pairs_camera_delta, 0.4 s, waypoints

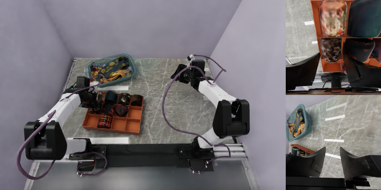R 214 -117 888, -35 -35 87, 89 16 42, 46. L -303 69 853, 2 17 98, 99 10 -4, 73. Camera 858, 2 -51 -86

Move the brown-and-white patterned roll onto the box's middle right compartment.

R: position x=+0 y=+0 z=+0 rotation rx=-0.1 ry=+0.0 rz=+0.0 grip=-1 | L: position x=+0 y=+0 z=+8 rotation rx=+0.2 ry=-0.2 rz=-0.1 grip=+1
